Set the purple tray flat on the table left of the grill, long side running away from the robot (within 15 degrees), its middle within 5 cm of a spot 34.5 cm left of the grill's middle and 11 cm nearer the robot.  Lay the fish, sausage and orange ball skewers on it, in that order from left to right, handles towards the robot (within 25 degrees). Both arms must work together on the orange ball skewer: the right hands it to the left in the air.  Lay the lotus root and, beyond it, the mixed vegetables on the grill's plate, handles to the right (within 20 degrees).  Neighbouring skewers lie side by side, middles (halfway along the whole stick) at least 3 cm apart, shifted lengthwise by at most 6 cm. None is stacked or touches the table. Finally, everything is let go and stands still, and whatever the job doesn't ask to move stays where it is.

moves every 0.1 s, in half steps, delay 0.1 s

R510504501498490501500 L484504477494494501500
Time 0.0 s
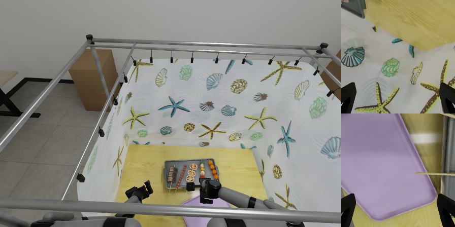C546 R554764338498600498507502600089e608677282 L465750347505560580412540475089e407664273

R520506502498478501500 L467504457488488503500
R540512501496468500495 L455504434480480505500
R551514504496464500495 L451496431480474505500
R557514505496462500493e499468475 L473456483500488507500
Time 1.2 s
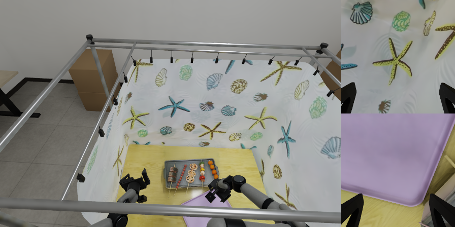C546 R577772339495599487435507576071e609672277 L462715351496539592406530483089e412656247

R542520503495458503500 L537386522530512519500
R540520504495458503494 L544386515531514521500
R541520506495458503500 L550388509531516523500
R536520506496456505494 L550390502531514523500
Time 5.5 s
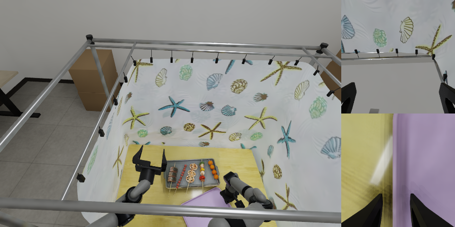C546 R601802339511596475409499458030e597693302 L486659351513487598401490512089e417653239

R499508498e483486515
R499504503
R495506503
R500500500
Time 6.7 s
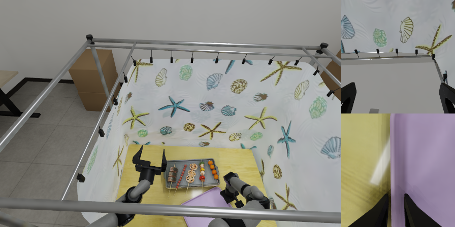C546 R601803339510596475409499459013e595693304 L486659351513487598401490512089e417653239

R501500497499500498491
R501502497500500500492
R499502498500500500492
R502492499
R502484499
R499480498e493474504
R501476502e491472505
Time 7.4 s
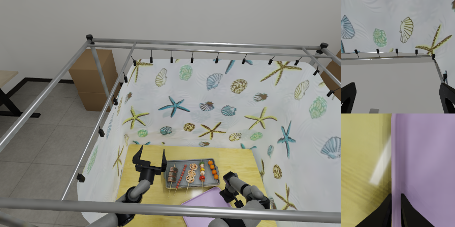C546 R600802339510596475409499458009e595692304 L486659351513487598401490512089e417653239

R506482510
R500488512
R498496504
R499498503
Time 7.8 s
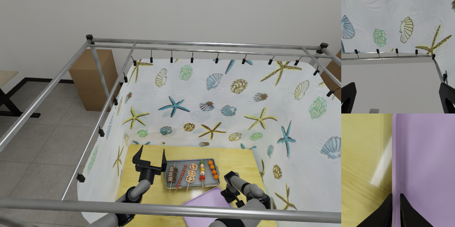C546 R602799339511596475409500458008e595688304 L486659351513487598401490512089e417653239

R500498504
R499496503
R499496503
R499498503
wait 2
R472498489500510500493
R448498476500520500493
R416496458500530500493
R410496445499538498493
R404496439497536499494
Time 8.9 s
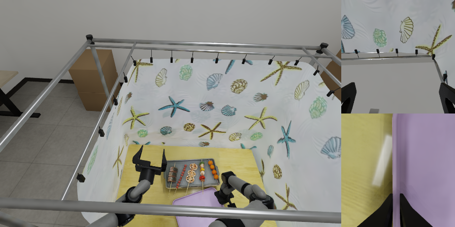C546 R585798332505596474403499478007e597686302 L486659351513487598401490512089e417653239

R401498448502532499494
R396500448499528498494
R394500452499526498495
R390500457500520500495
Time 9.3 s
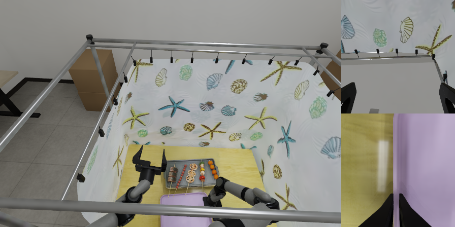C546 R566798324500596473400499496006e598684299 L486659351513487598401490512089e417653239

R385500457500514500495
R384502463499508498495
R375502468
R368502472497504502495
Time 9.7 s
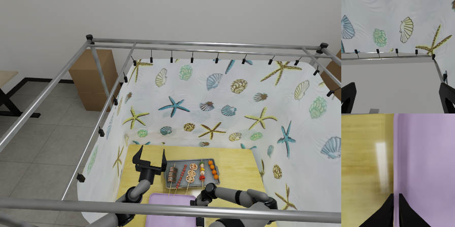C546 R544798318499597475400501507005e597686300 L486659351513487598401490512089e417653239

R370504471497508502496
R394504476498522501496
R414502475497532502496
R437502477497538502496
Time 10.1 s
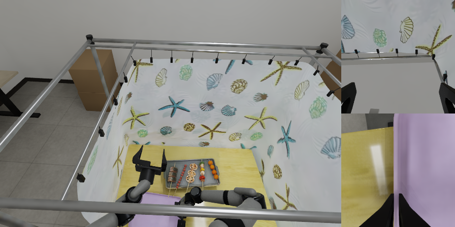C546 R522798315495597475402500519005e592693306 L486659351513487598401490512089e417653239

R446504481498540501496
R446502484498540501496
R443502483497540502496
R438500486497540502496
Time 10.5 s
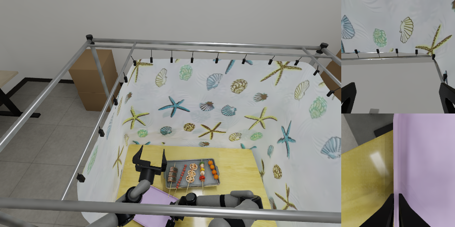C546 R511798313488597478413501550005e590701306 L486659351513487598401490512089e417653239

R434500488498540501496
R432500488499540503496
R431500490498540504496e473566498
R429500494498538504496
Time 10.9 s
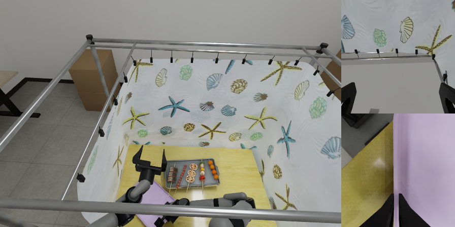C546 R499799313483597482432501573005e585711307 L486659351513487598401490512089e417653239

R429500494498538504496
R423500500499538503496
R419500509499540503496
R417500513500540504496
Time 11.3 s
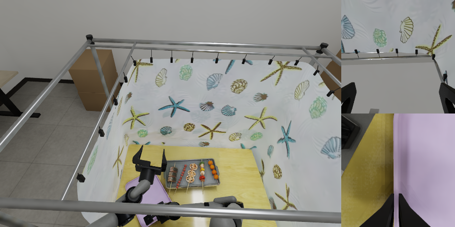C546 R488799315479597487451501587005e577722307 L486659351513487598401490512089e417653239

R418502512498540504496
R418502512498540504496
R418502515499540503496
R427502511499536503496
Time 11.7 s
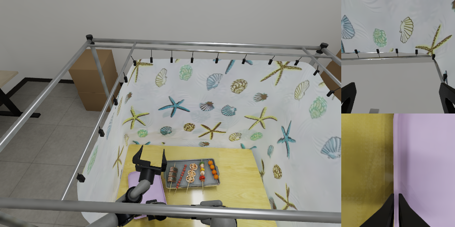C546 R472799320476597495482500598005e561734305 L486659351513487598401490512089e417653239

R435500509499530503496
R450498507499524503496
R458498504499518503496
R473500502500512500496
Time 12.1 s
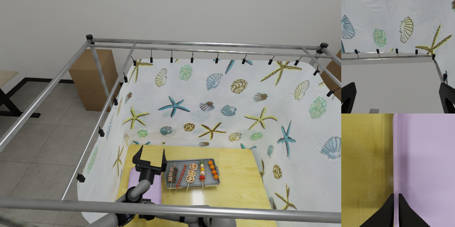C546 R463799322474597499498501600005e550741302 L486659351513487598401490512089e417653239

R482500501500510500496
R490506499
R495514499
R498514497
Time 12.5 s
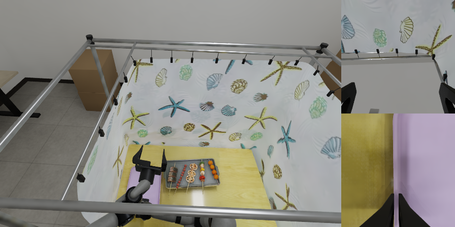C546 R460800323474597501504500600005e546742300 L486659351513487598401490512089e417653239

R498510497
R499506498500500500520
R499504498500500500520
R498504497500500500516
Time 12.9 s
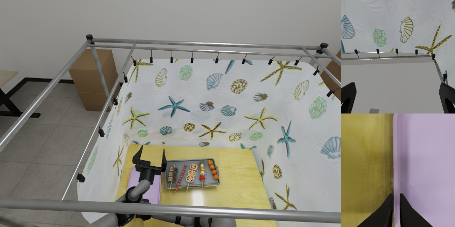C546 R460801323475597501504500600014e546743300 L486659351513487598401490512089e417653239

R498502497
hold
hold
hold
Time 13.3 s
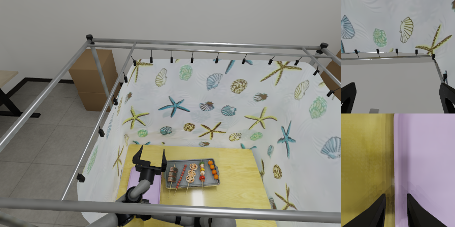C546 R460801323475597501504500600023e547742301 L486659351513487598401490512089e417653239

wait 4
R509470504
R518440506
R529432529505482497500
R535446546509464492500
R547458565513458487505
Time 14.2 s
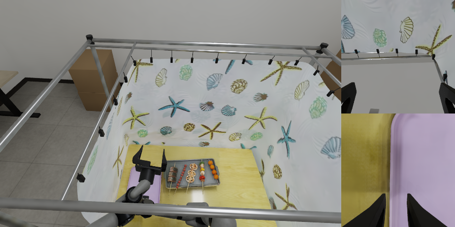C546 R461791326474596501496498600023e549736306 L486659351513487598401490512089e417653239

R545460571515460486505
R542460568513458487500
R545460566513458487500
R549462566513460487500
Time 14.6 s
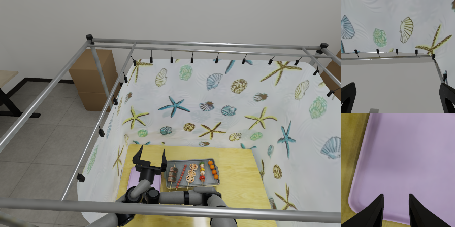C546 R469782341481598505462488592027e558717319 L486659351513487598401490512089e417653239

R551462560513460487500
R553464549514460489500
R559468539514460489500
R567476522513460487506
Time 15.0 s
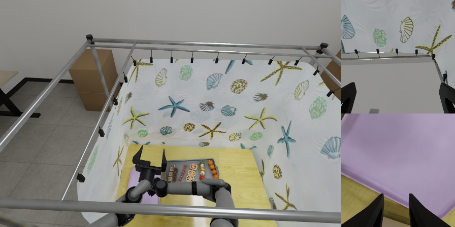C546 R477776350484598509436483575027e566703321 L486659351513487598401490512089e417653239

R574480511513462487506
R581488491513460487505
R587492482513462487500
R590492478514462489500
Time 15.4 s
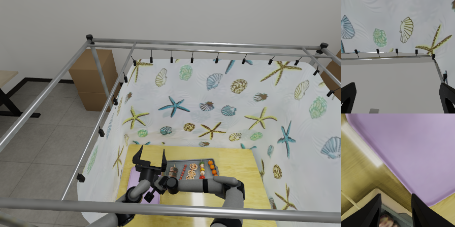C546 R489773349488598513418483555033e576693318 L486659351513487598401490512089e417653239

R588492479516462488500
R571502490513468490500e535444469
R550508502509474492500
R532512514509480495500
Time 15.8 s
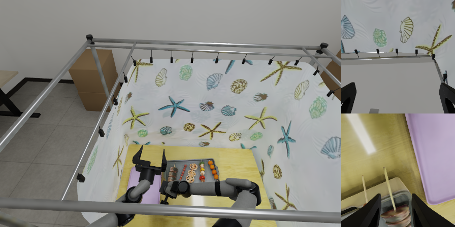C546 R503774344490598519406484530033e585683312 L486659351513487598401490512089e417653239

R524516516507486496500
R516514511505492497500
R510508508
R507504503
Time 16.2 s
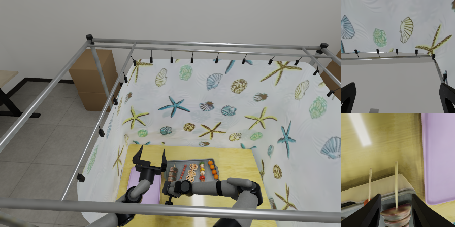C546 R506777347490597522403485521033e585681312 L486659351513487598401490512089e417653239

R505502501
R504500500
R504500500
R504500500
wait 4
R498510504499498498483
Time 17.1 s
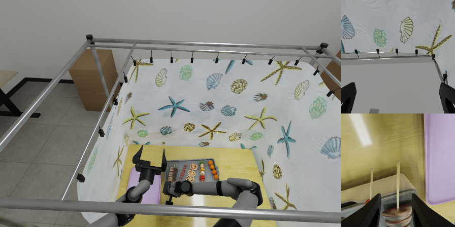C546 R506777347490597522403485520033e585681312 L486659351513487598401490512089e417653239

R496522509501498497483
R496534516502498499490
R488538507
R490536503
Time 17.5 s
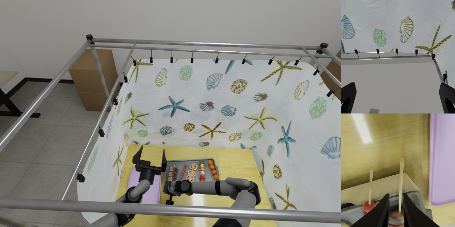C546 R507782350491597523403487520015e583684313 L486659351513487598401490512089e417653239

R491532501
R491524501
R494518501
R496510500500500500485
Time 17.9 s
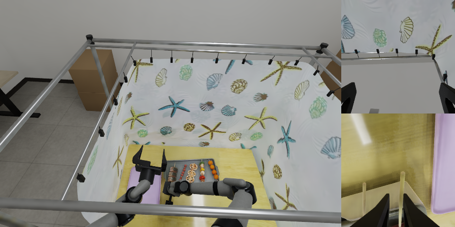C546 R506787351491597523403487520015e582687314 L486659351513487598401490512089e417653239

R495504499500500500485
R496502498
hold
hold
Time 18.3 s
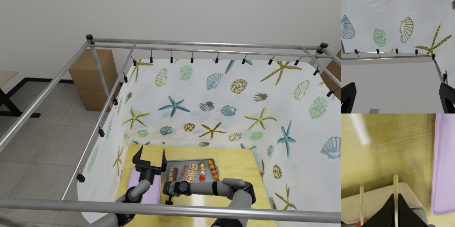C546 R506787351491597523403487519003e582688314 L486659351513487598401490512089e417653239

hold
R496492498
R499484498
R500468500
R501456502
R505454509
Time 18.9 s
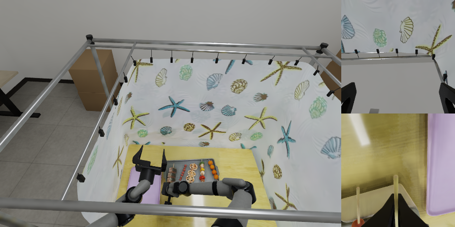C546 R504784349490597522403486518003e582686314 L486659351513487598401490512089e417653239

R506458510
R506470506
R503478505
R503486505
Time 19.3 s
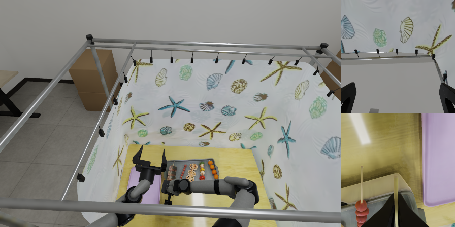C546 R505779349490597522403486518003e583683314 L486659351513487598401490512089e417653239

R503488505
R502492503
R505492504
R503492505
R503492505
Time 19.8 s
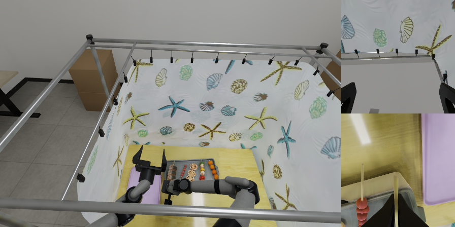C546 R505778349490597522403486518003e583682313 L486659351513487598401490512089e417653239

R502496503
hold
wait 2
R471500494497498499497
R441498491498496501497
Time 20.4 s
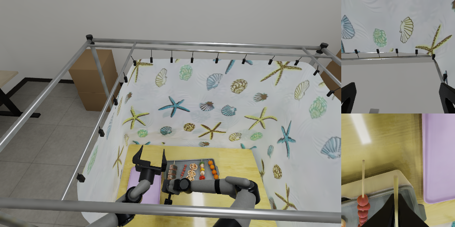C546 R505777350491597522403487519003e582682314 L486659351513487598401490512089e417653239

R397498485499492503498
R376502477498490501497
R367508473498488501497
R365512474499488503497
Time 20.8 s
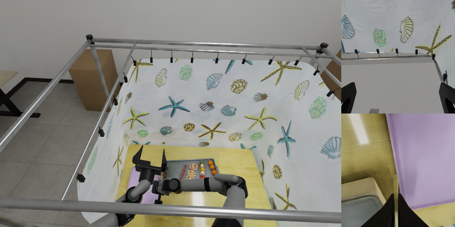C546 R484777347491597521402488513003e570689320 L486659351513487598401490512089e417653239

R371528476499490503497
R373540479499490503497
R379556478499490503497
R382566476499490503497
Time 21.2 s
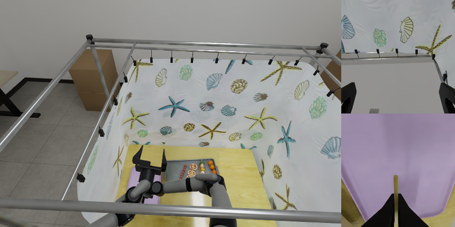C546 R464783345489597520401487509003e553698325 L486659351513487598401490512089e417653239

R404570474497490502497
R423566477498492504497
R455550488499494503497
R478538490
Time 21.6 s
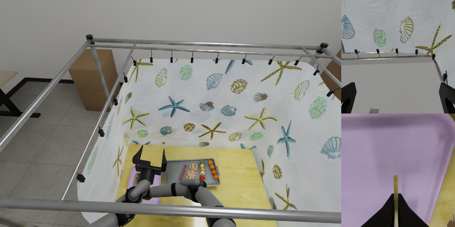C546 R449798342489598518401488504003e537709323 L486659351513487598401490512089e417653239

R488522496
R490516499
R491510494
R491506496
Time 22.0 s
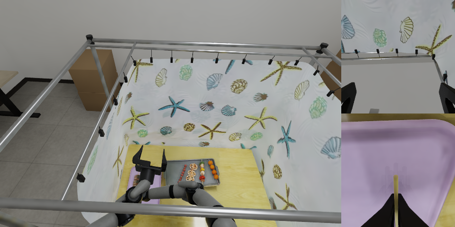C546 R448801342489598518401488504003e535711321 L486659351513487598401490512089e417653239

R493504497
R493504497
R495504496501500502514
R495504496499500503510
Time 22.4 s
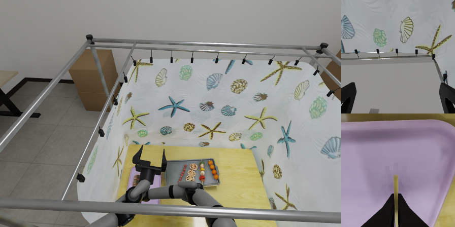C546 R448801342488598518401488504004e535711321 L486659351513487598401490512089e417653239

R494504494499498503508
R496502500
hold
hold
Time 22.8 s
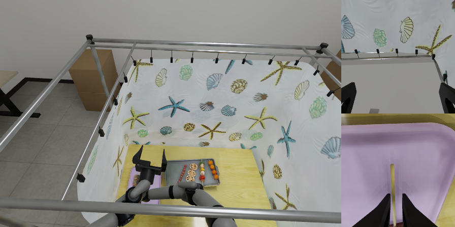C546 R448802341488598518401487503013e535711321 L486659351513487598401490512089e417653239

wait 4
R507470496
R513440490
R549420515502508499506
R590424548503518498506
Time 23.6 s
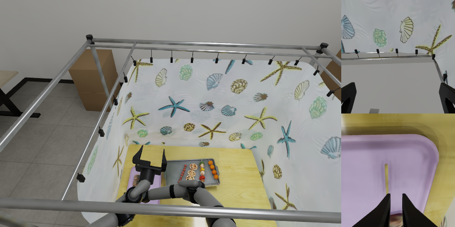C546 R446793338484597517401484501014e538708323 L486659351513487598401490512089e417653239

R623438568503524493507
R624440570503524493505
R622440554502522496507
R626446542502522496505
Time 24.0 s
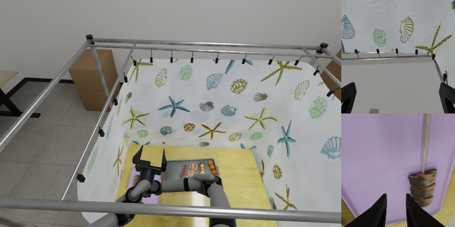C546 R468779349488597520402485514023e558696324 L486659351513487598401490512089e417653239

R636462523501524497506
R638470507502524499505
R637482491502522499506
R641492478501522497500
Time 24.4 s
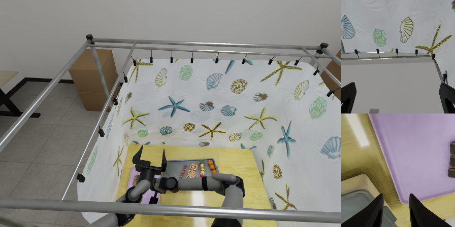C546 R493773349492597522405486527030e576686318 L486659351513487598401490512089e417653239

R620498481502520499505
R597498490503516498500
R563508504503512498500
R538518509503510501500
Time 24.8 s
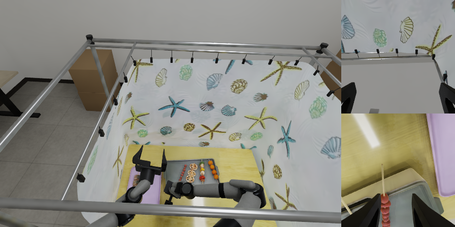C546 R511775346495597523408487536034e587680310 L486659351513487598401490512089e417653239

R519516512503506501500
R515516505
R510506505
R507500503
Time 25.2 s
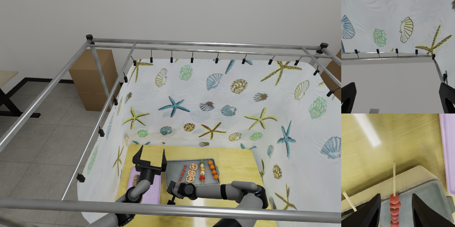C546 R514777347495597524409486538034e589681308 L486659351513487598401490512089e417653239

R504500502
R504500502
R504500502
R504498502
R504498502
R504498502
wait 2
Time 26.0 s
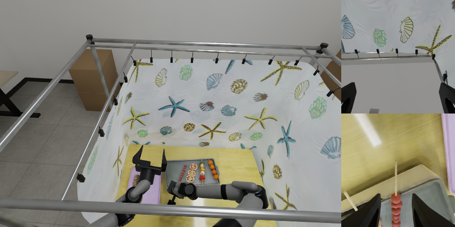C546 R515777347495597524409486538034e589681308 L486659351513487598401490512089e417653239

hold
hold
R501512506500498500482
R502526511498496501482
R498538513498494501490
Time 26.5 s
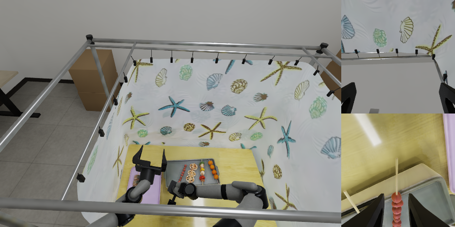C546 R516779348496597524409486539020e589681308 L486659351513487598401490512089e417653239

R494540509
R485534507
R489530505
R490522503
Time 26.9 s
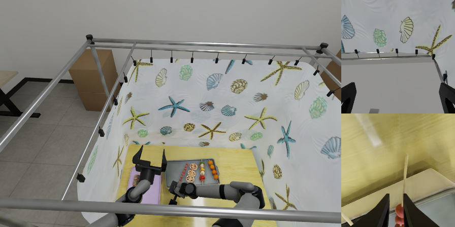C546 R517786350496597524408487538015e588685310 L486659351513487598401490512089e417653239

R492514502
R491506501500496500485
R489502502500496500485
R490500499
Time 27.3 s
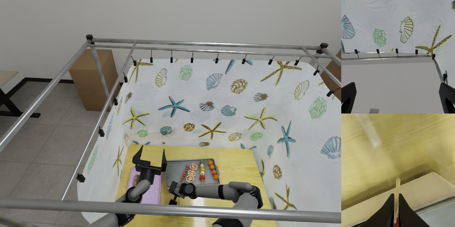C546 R517788351496597524408487537001e587687310 L486659351513487598401490512089e417653239

R493500500
R495500499
R495500499
R495492499
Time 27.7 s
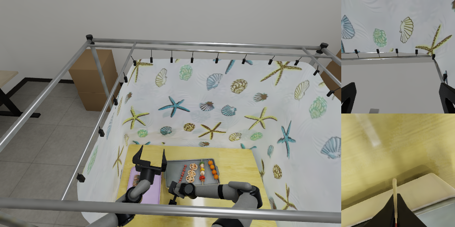C546 R516788351495597524408487537001e587687311 L486659351513487598401490512089e417653239

R497482499
R500466500
R500454500
R505454504
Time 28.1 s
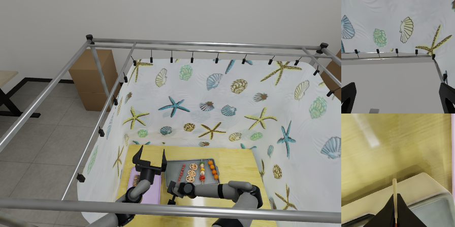C546 R514785350494597523408486535001e587686311 L486659351513487598401490512089e417653239

R508460502
R506472499
R504480500
R503490498
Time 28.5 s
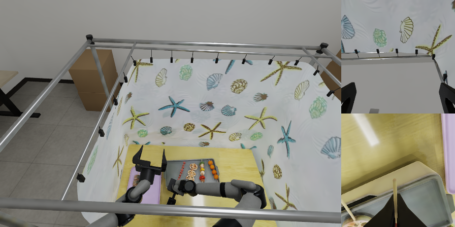C546 R514778351494597524408486535001e588681309 L486659351513487598401490512089e417653239

R503494498
R503496498
R503496498
R503496498
R503498498
